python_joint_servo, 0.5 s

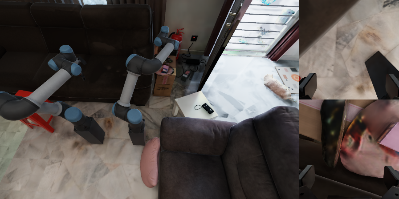R joints -207 -45 50 -100 -87 47, 792 -479 645, 11 1 -99, -95 -29 -11, 85. L joints -205 -116 117 -90 -91 18, 328 242 740, -3 0 -100, -68 -73 2, 85. Camera -481 -388 1698, 53 2 -85, 4 -100 0
right.servo_j([-3.609, -0.789, 0.879, -1.751, -1.510, 0.818])
right.gripper.move(0.085)
left.servo_j([-3.571, -2.016, 2.044, -1.569, -1.586, 0.318])
left.gripper.move(0.085)

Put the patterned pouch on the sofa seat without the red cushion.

right.servo_j([-3.622, -0.455, 0.566, -1.791, -1.488, 0.950])
